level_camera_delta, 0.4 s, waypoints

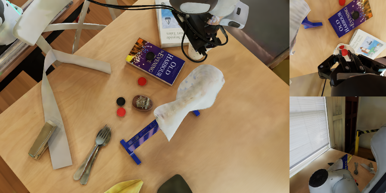R 184 832 413, -3 100 -1, -48 -1 88, 31. Camera 941, 0 97 26, 100 0 0

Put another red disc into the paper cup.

R512518503501501498515
